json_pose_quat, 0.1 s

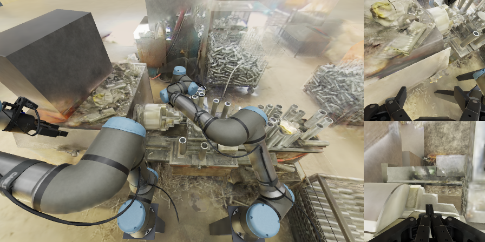R 700 151 1098, 0 17 -98, 0 -98 -17, 0. L 297 618 1327, 35 -38 -85, -50 -85 17, 88. Camera -62 65 1857, 64 1 -77, 3 -100 1
{"right": {"position": [0.700, 0.151, 1.098], "rotation": [0.087, -0.996, 0.002, 0.001], "gripper": 0.000}, "left": {"position": [0.297, 0.618, 1.327], "rotation": [0.149, 0.935, -0.232, 0.225], "gripper": 0.088}}

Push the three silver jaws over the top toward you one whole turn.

{"right": {"position": [0.696, 0.152, 1.102], "rotation": [0.088, -0.996, 0.002, -0.001]}}
